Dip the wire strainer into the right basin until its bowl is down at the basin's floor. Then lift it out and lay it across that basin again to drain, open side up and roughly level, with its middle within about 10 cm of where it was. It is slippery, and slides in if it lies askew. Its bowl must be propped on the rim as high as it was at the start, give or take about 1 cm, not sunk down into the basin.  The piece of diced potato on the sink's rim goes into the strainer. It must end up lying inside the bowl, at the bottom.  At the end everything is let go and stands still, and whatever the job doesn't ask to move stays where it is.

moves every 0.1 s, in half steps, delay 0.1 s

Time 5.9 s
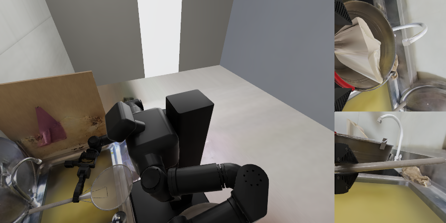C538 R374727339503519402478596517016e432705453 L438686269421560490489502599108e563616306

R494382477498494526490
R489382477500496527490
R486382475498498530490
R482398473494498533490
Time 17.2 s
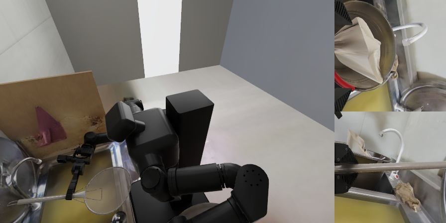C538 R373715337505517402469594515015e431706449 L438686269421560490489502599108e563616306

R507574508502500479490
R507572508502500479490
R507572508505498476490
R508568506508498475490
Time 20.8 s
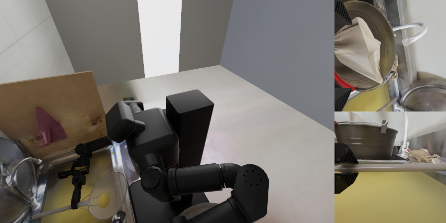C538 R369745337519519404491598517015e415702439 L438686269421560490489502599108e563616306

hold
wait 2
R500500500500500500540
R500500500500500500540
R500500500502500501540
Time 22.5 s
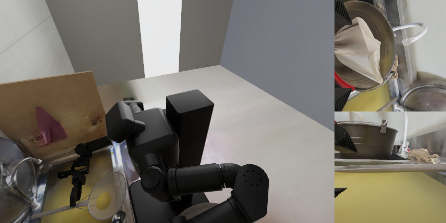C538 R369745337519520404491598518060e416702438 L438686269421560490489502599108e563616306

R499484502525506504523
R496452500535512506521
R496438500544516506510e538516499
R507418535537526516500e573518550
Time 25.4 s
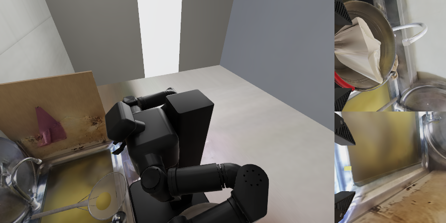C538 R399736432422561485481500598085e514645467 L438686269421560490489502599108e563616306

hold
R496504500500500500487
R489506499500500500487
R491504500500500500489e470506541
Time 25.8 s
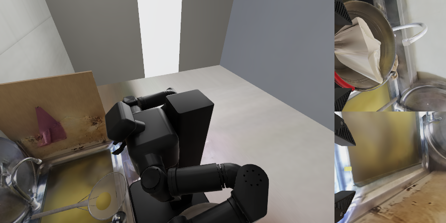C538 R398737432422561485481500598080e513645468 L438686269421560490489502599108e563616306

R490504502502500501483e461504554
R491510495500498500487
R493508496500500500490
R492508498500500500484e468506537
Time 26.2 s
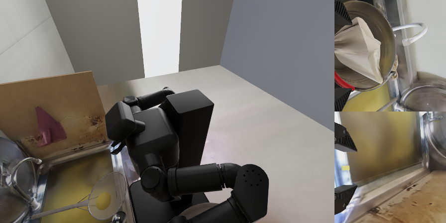C538 R396738432422560485481499598061e507647475 L438686269421560490489502599108e563616306

R492510498500500500486e459508546
R494508495500498500490
R495508497500498500484
R494510499500500500487
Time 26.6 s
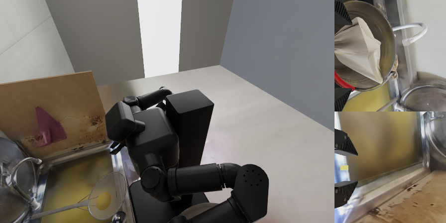C538 R395740432422560485481499598048e503649480 L438686269421560490489502599108e563616306

R496510500500500500490e480508517
R494510499498500499486e479508519
R495512497498498499489
R496508500500500500492
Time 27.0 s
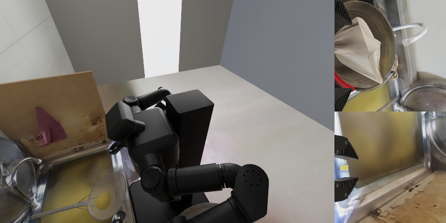C538 R394742432422561484480500598029e500651482 L438686269421560490489502599108e563616306

R497506501
R498506499
R500508500
R499508502
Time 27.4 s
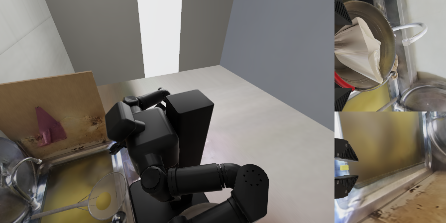C538 R394743431422561484480500598027e500652482 L438686269421560490489502599108e563616306

R499508502e490506506
R500508500e490506506
R503510499
R500500500
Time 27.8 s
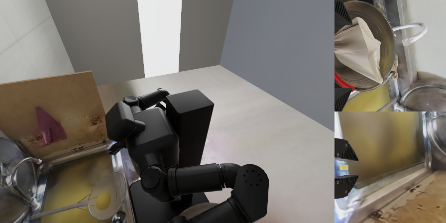C538 R393744431421560485481500598027e499653483 L438686269421560490489502599108e563616306

R500500500500500500500
hold
hold
hold
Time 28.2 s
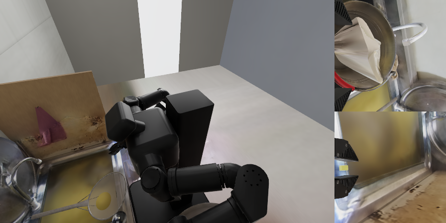C538 R393744431421560484480500598027e499653483 L438686269421560490489502599108e563616306

hold
R500500500500500500480
R500500500500500500480
R500500500500500500486
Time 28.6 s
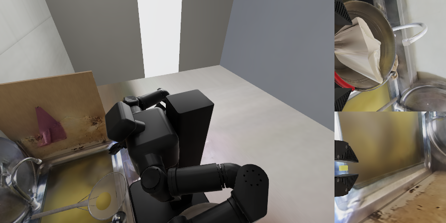C538 R393743431421560484480500598016e499653483 L438686269421560490489502599108e563616306

hold
hold
hold
R502484496
R502468492
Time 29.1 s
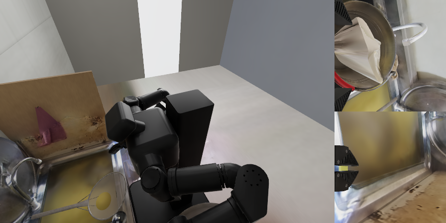C538 R393743431421560484480500598009e499653482 L438686269421560490489502599108e563616306

R497458467496506504500
R494460445489514508500
R494462428485516508500
R495474453490510506500
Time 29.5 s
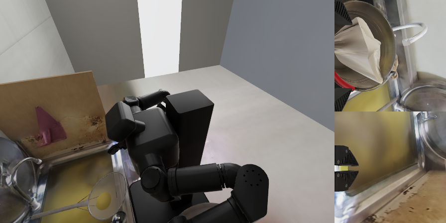C538 R393737425419557487486503599009e501654480 L438686269421560490489502599108e563616306

R491474451491506504500e487532498
R490472441489506504500e481544497
R484464420486506506500
R489476452491504504500
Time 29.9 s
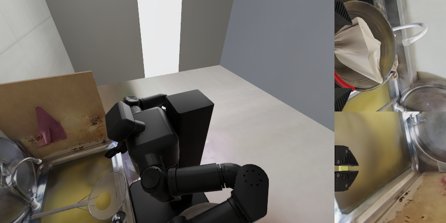C538 R392732412417554489493509599009e500663477 L438686269421560490489502599108e563616306

R484482452493500501500e477540497
R481482441494496499500e465554498
R473474421489492499500
R480480452494496499500
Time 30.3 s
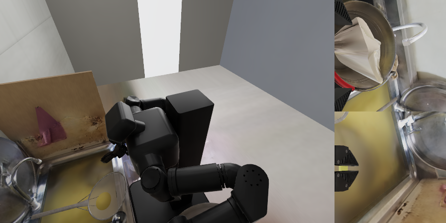C538 R390730403418555486492513599009e497671475 L438686269421560490489502599108e563616306

R479482453495494497500
R479488440496488494500e451558491
R470480427495484493500e437574484
R475480452496488498500
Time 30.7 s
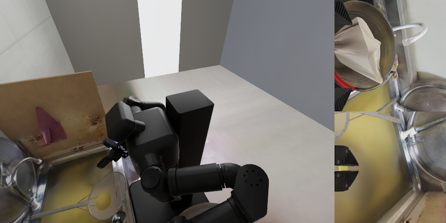C538 R387730390424561477484517597009e490683471 L438686269421560490489502599108e563616306

R480476456498490499500
R492482440502486492500
R489472425499484493500e430572453
R486474453496490498500e437544482
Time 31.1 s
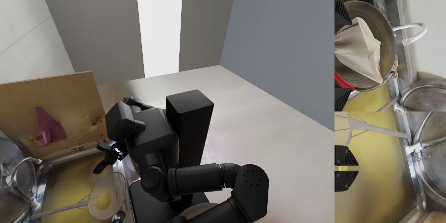C538 R386728381429565472478517596009e483692465 L438686269421560490489502599108e563616306

R496480455501490498500
R515490445504488493500
R517482426500486491500e443548440
R509488455500492496500e446528475
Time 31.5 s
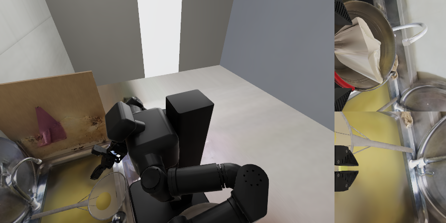C538 R388726370435569467470517594009e473701458 L438686269421560490489502599108e563616306

R510502458502492496500
R529520452507488490500
R535522439506486488500e465526444
R529534447508490488500e464518461
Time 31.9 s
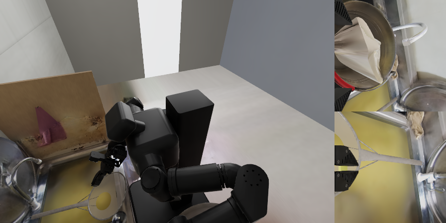C538 R394728359443575465464516592009e466706449 L438686269421560490489502599108e563616306

R526548457510492489500
R527552464508492488500
R518534478505494491500
R513530484505496494500e479504498
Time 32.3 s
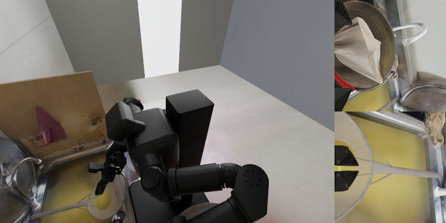C538 R398737353450580466460513591009e462708443 L438686269421560490489502599108e563616306

R511530488504498496500e475504501
R510530489504496496500
R509524491504498496500
R506518492
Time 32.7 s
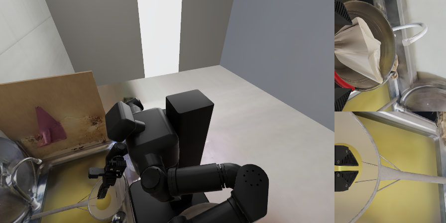C538 R401742350454583468459512590009e459709442 L438686269421560490489502599108e563616306

R506514492502498496500e482502504
R505514494e477502506
R499512497503498499500
R504514497
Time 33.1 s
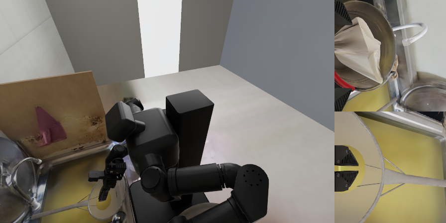C538 R403746348457585468457512590009e457709442 L438686269421560490489502599108e563616306

R504512497503500499500
R503508499
Re487500503
Re487500504
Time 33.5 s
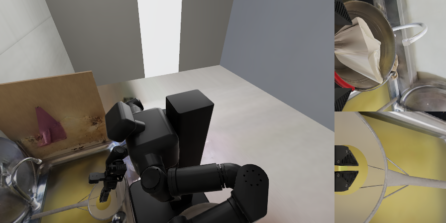C538 R403747348458585469457511590009e456710441 L438686269421560490489502599108e563616306

hold
hold
hold
R497500501500500500517
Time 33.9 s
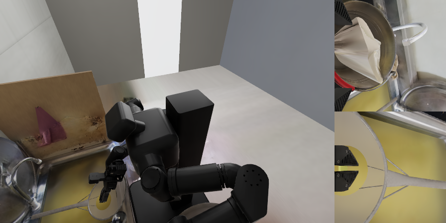C538 R403747348457585469457511590009e455710442 L438686269421560490489502599108e563616306

R497500501500500500517
R497500501500500500514
R499500502500500500506
hold
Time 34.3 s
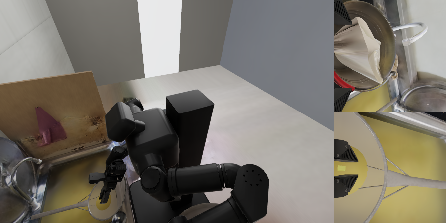C538 R403747348458585469457511590025e455710442 L438686269421560490489502599108e563616306

hold
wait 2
R492478507496502503500
R484458514494504508500
R470432528489508512500
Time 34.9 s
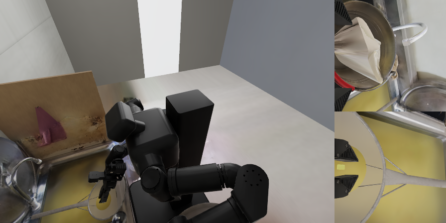C538 R401743349455583468458512590026e455709444 L438686269421560490489502599108e563616306

R466418537487510516500
R458414548486512518500
R458418553486512518500
R459438560489512517500
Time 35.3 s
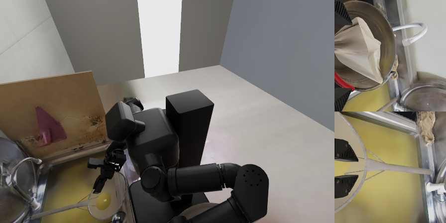C538 R394729356445576465463515592026e455707451 L438686269421560490489502599108e563616306

R462456562491512513500
R476476553495510509500
R482486540498508508500e527482531
R494496521e522490514
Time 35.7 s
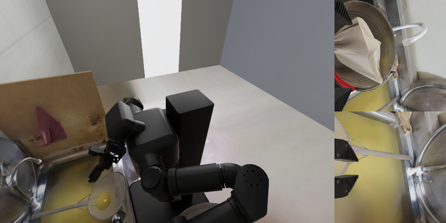C538 R387721367435568465469518593026e456703461 L438686269421560490489502599108e563616306

R500502509
hold
hold
hold
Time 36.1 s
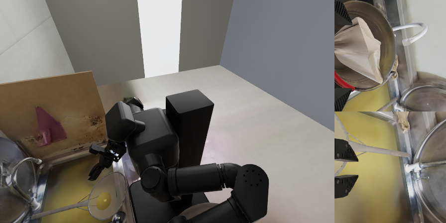C538 R387721369434567466469517594026e459702463 L438686269421560490489502599108e563616306

hold
hold
hold
hold
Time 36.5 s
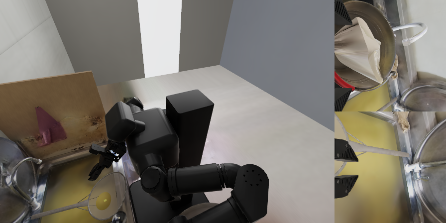C538 R387721369434567466469517594026e459702463 L438686269421560490489502599108e563616306

hold
hold
hold
hold
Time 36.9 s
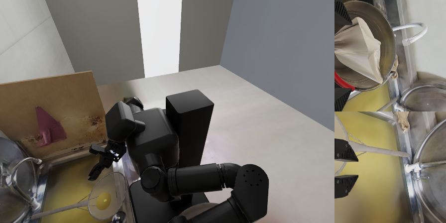C538 R387721369434567466469517594026e459702463 L438686269421560490489502599108e563616306

hold
hold
hold
hold
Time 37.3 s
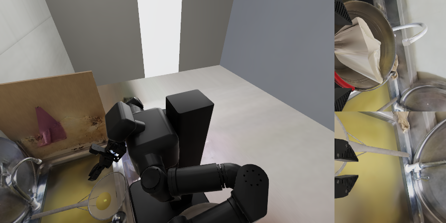C538 R387721369434567466469517594026e459702463 L438686269421560490489502599108e563616306

done
